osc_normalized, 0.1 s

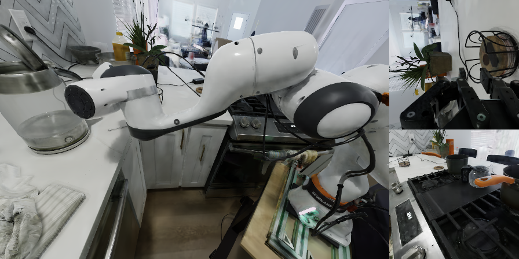R 780 269 133, 60 -75 -28, -16 22 -96, 24. Camera 260 558 382, 45 -64 -62, -73 -66 15

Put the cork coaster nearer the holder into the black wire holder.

[0.000, 0.000, 0.000, 0.004, 0.003, 0.002, 0.44]
